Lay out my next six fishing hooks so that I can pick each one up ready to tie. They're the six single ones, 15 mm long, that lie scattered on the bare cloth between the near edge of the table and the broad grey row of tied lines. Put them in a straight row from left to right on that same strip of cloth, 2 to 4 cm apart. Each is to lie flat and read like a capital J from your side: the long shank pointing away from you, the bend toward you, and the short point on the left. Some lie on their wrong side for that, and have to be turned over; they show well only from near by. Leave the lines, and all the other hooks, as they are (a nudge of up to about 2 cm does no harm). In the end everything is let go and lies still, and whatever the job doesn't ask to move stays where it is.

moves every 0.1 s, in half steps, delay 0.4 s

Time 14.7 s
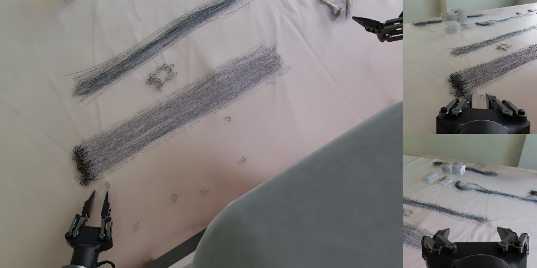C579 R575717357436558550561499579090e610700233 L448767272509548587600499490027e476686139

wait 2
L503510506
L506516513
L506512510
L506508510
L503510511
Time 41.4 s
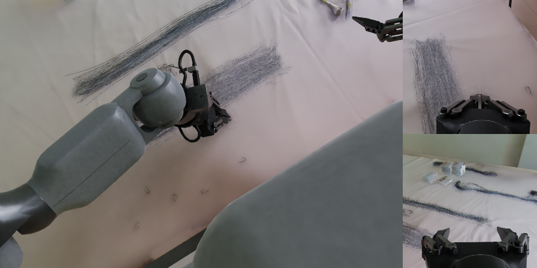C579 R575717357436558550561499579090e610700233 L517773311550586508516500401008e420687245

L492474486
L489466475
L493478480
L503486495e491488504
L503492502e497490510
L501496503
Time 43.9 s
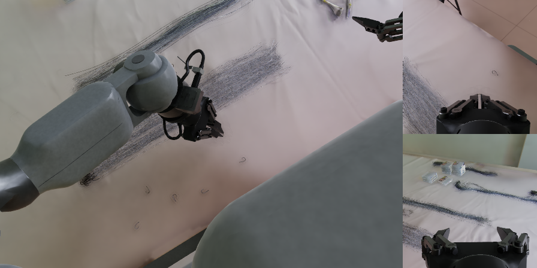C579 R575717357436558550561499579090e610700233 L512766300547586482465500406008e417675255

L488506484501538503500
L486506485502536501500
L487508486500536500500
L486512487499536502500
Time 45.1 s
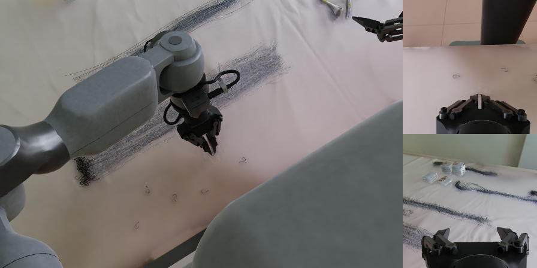C579 R575717357436558550561499579090e610700233 L507770291524587456412500452008e428670269

L501510498499500502519
L501506498499500502519
L500502500500500500514
hold
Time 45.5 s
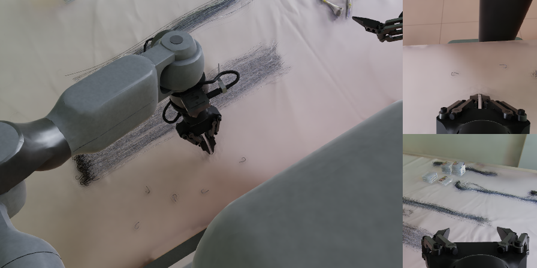C579 R575717357436558550561499579090e610700233 L506772292524587456412500452008e428670270

hold
hold
hold
hold
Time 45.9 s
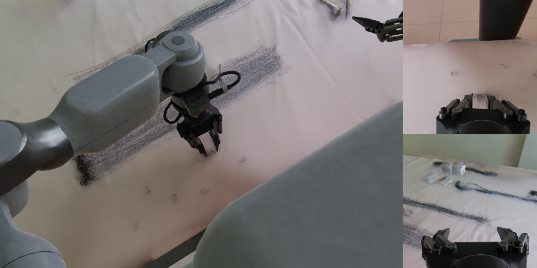C579 R575717357436558550561499579090e610700233 L506772292524587456412500452026e429670270

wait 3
L498488499
L498474499
L504470500495484497500
L512474503491470492500
L513486498489464491500
L521490496489464491500
L525492494488466488500
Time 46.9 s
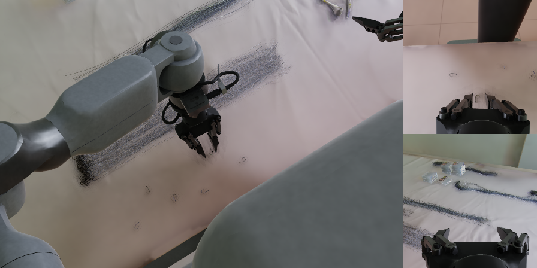C579 R575717357436558550561499579090e610700233 L506769291526586456414500448026e427670268

L524494495489466487500
L522496494491464488500
L522494494492464486500
L525492494492466486500
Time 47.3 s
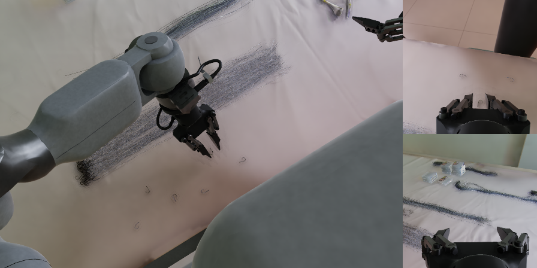C579 R575717357436558550561499579090e610700233 L509767291543580458431499428026e422672262

L523494493492466486500
L525494494495466485500
L523496493495464485500
L526494492496464484500
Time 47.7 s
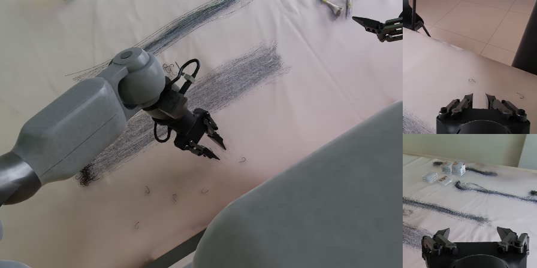C579 R575717357436558550561499579090e610700233 L512767290559573467452499412026e416676253

L526494492496466484500
L524494491497466485500
L525494494498466483500e493530422
L518494492500480488500e498522448
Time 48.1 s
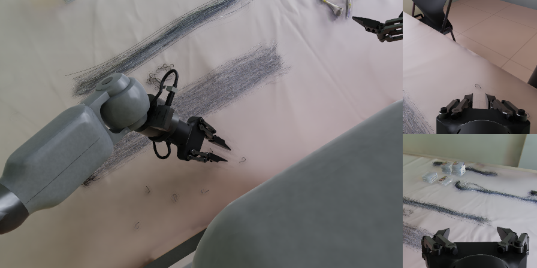C579 R575717357436558550561499579090e610700233 L517768290573566482477500403026e412681241

L516496496501480491500
L516494505502476489500
L512500491499480490500
L512500495502482489500
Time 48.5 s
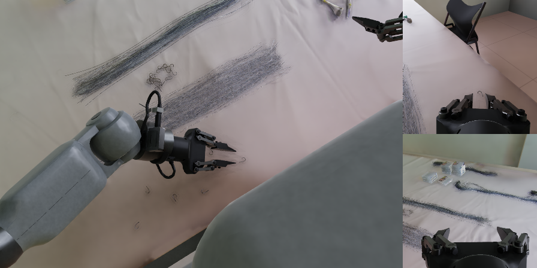C579 R575717357436558550561499579090e610700233 L520768288581558498498499400026e410685228

L512498500502480489500
L509504496502478489500
L510500499501484491500
L508496498500494496500
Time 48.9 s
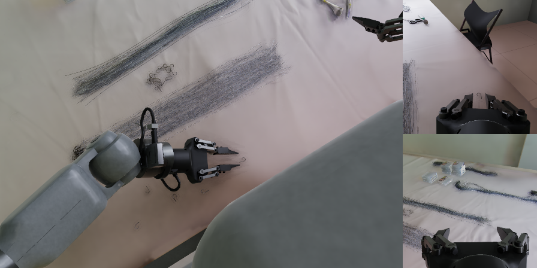C579 R575717357436558550561499579090e610700233 L522769289584553511513500401026e409688220

L504492505
L502492504
L502494504
L502494504
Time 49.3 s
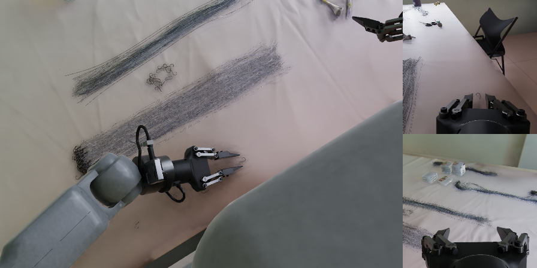C579 R575717357436558550561499579090e610700233 L523770288585549521524499403026e410690214

L503494502
L503496502
hold
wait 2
L505506503
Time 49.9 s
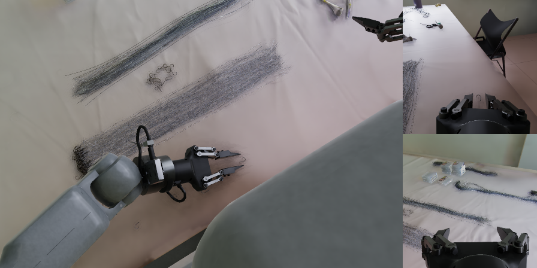C579 R575717357436558550561499579090e610700233 L523769288585548521524500403026e410690214

L510512503
L506516501
L502518497
L500516496
L500512496
L501508494497500501483
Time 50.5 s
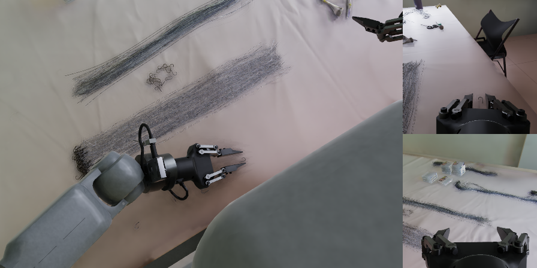C579 R575717357436558550561499579090e610700233 L524770290585548521524500403026e411691215

L501506494497500501483
L500506496499500502487
L500506496
L501504494
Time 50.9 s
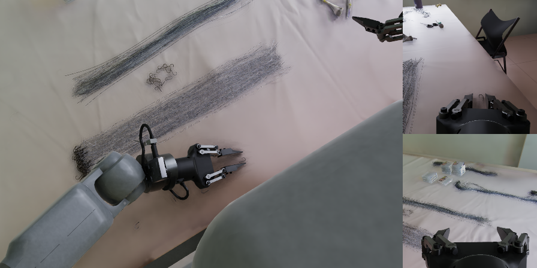C579 R575717357436558550561499579090e610700233 L524772290585548521524500403021e411691215

L501504494
L500504496
L500490496
L499478495
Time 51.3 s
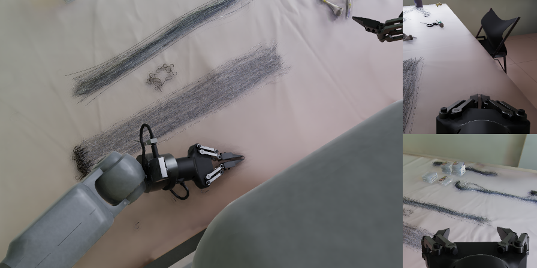C579 R575717357436558550561499579090e610700233 L524772290585549521524500403008e411691215

L498454499
L499436506
L501450510
L500476507e500500493
L499492506e504504493
L499494506
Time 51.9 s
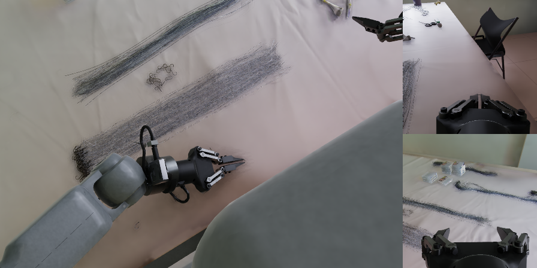C579 R575717357436558550561499579090e610700233 L524766288584550520524499403008e410690214

L500494504
L498494503
L498496503
L498498503
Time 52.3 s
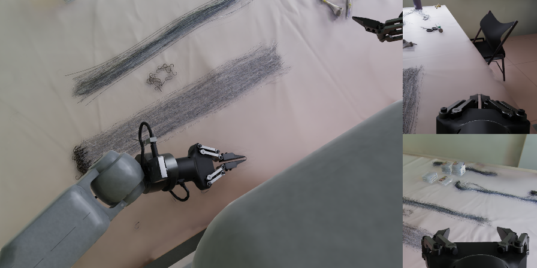C579 R575717357436558550561499579090e610700233 L524764288585549521524499403008e409689213

hold
hold
hold
L500500500462478489500
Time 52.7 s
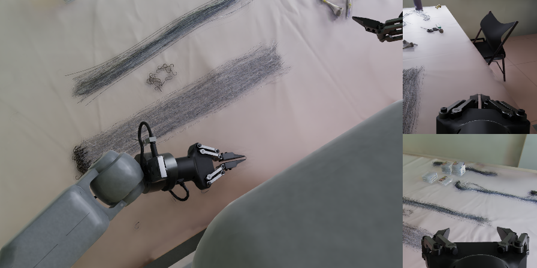C579 R575717357436558550561499579090e610700233 L524763289585549521524500403008e409689212

L500500500423456481500
L500504500411450478500
L502502501411450478500
L501504503411448478500e536536463
L500504500411448478500e540538459
L501502498411448478500
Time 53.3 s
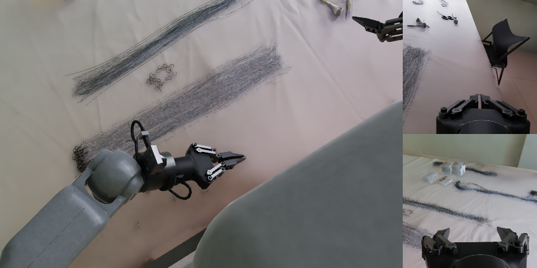C579 R575717357436558550561499579090e610700233 L524762289585549520544456422008e412692209

L500502500411450478500
L499506497406450478500
L494510494399446478500
L498508492394442475500
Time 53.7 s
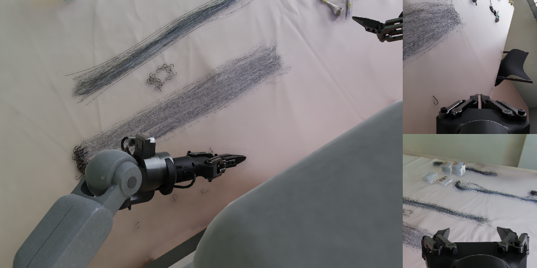C579 R575717357436558550561499579090e610700233 L524762290585548521551415485008e416697204

L501504491391440473500e501500491
L502504489389442472500e507506483
L501504487391444473500
L503502490397444474500
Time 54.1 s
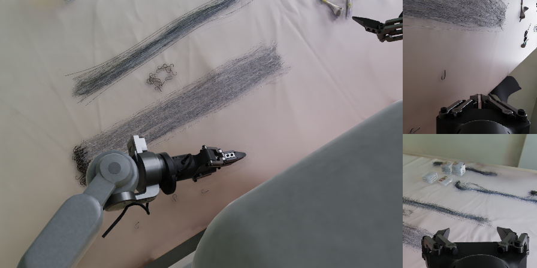C579 R575717357436558550561499579090e610700233 L524762291585548522532420550008e418698203

L507492495397438470500e746594389
L498502499436456479500e675552438
L498516503483482490500
L495528501
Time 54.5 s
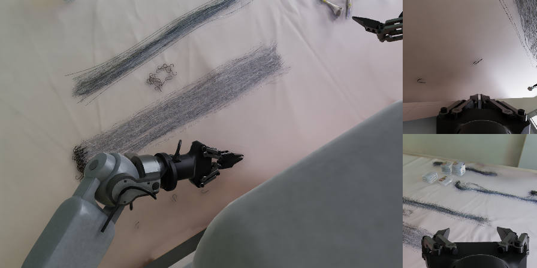C579 R575717357436558550561499579090e610700233 L524765290584551519496472596008e430704195

L501524498e539508504
L503514499e543508502
L506510501
L500514500
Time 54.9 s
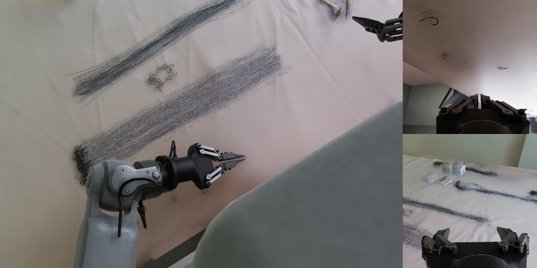C579 R575717357436558550561499579090e610700233 L523767290585549521476501597008e456713185

L501514498
L502512501
L502510501e518504506
L502510501e518504506
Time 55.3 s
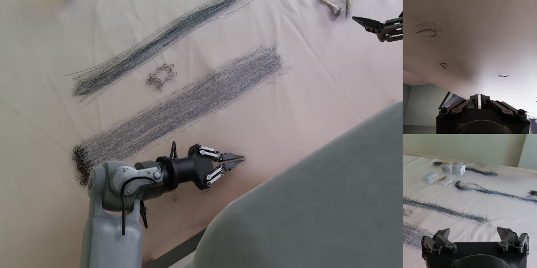C579 R575717357436558550561499579090e610700233 L523770289585549521476501597008e460714185

L503506499501500498519
L502506497500500500519
L503504499498500499515
L503502499
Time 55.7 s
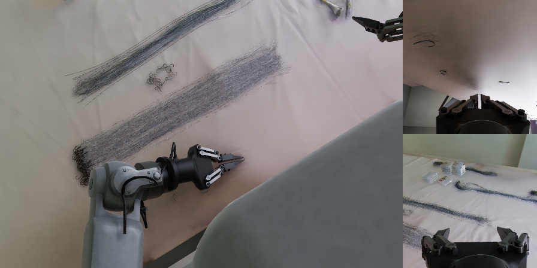C579 R575717357436558550561499579090e610700233 L523771290585549521476500597008e462715185

hold
hold
hold
hold
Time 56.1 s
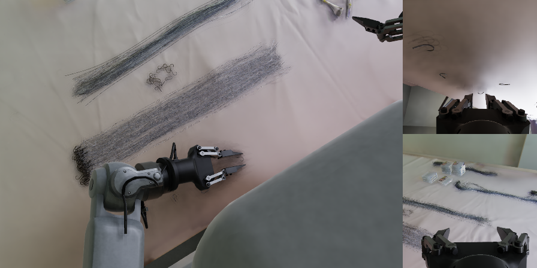C579 R575717357436558550561499579090e610700233 L523772289585548521476501597026e462715185

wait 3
L500486500
L500470500
L500456500
L499454497
L499470497541522510500
L499488497578544520500
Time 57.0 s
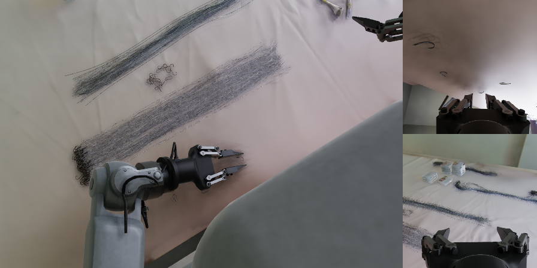C579 R575717357436558550561499579090e610700233 L524769290585548521476501597026e462715185

L499502495588552524500
L499500497589552522500
L499502497589552522500e275426577
L497506489587556525500e252394615
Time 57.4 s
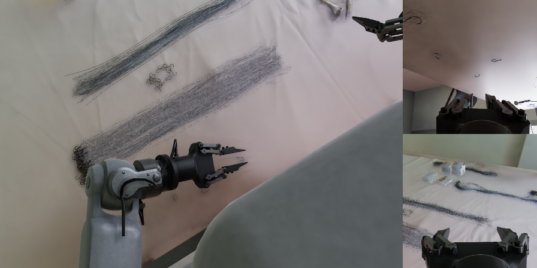C579 R575717357436558550561499579090e610700233 L524764290585548521492472596026e456713186

L496508479597562529500e302390625
L494510471606568529500e374414593
L495508469610572530500e421436567
L499502474610572530500e446448557
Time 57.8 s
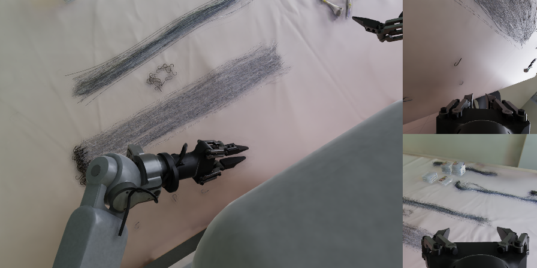C579 R575717357436558550561499579090e610700233 L525762294585548524525425562026e434706194

L501500478610572530500e456454551
L502498480607570528500e466462543
L503498483600564526500
L501498487591556523500
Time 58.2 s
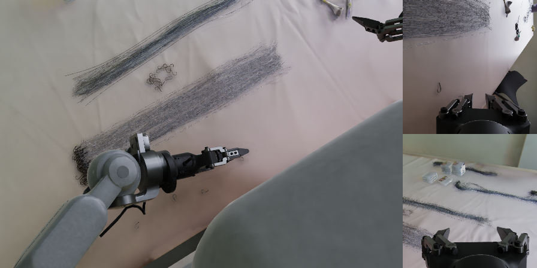C579 R575717357436558550561499579090e610700233 L524763292584549524552415491026e414694208

L502498489587554521500
L501498491587552521500
L501502491547540523500e497492517
L501506491507526527500e503496530
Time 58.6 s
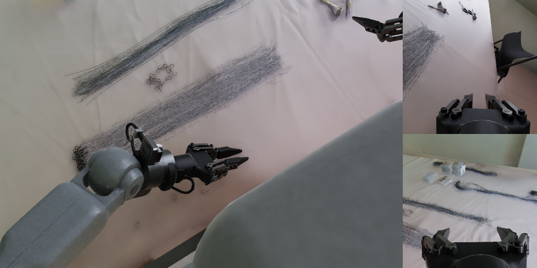C579 R575717357436558550561499579090e610700233 L524763290585549522543461419026e408688216

L504502505497518529500
L502504504498520527500
L499508497497520529500
L498508499497520529500
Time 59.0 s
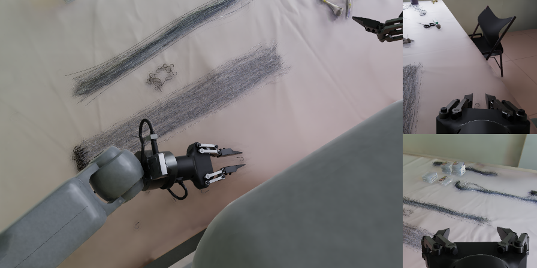C579 R575717357436558550561499579090e610700233 L523765288581557515519499402026e407684222

L501504498500520528500
L499506497501520531500
L500508496499518525500
L504508498501514519500
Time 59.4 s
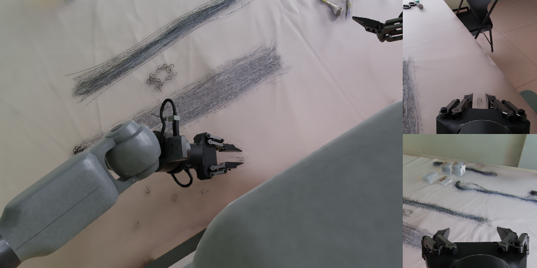C579 R575717357436558550561499579090e610700233 L523767289569572504506499400026e409682234

L497516498502512520500
L497510498502508513500
L499504497
L495504497
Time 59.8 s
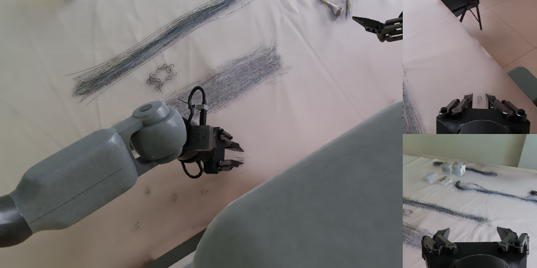C579 R575717357436558550561499579090e610700233 L523768289555584497494500400026e412679245

L497502498
L497502498
L497502498
hold
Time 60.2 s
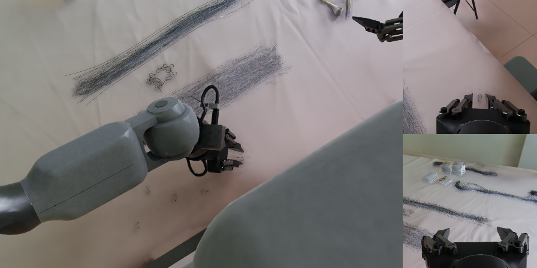C579 R575717357436558550561499579090e610700233 L523770289550586495491500400026e414678249

L498508499
L499514497
L501516498
L505516496
L505510499
L504506498
L502506497500500500482
L502506497499500502482
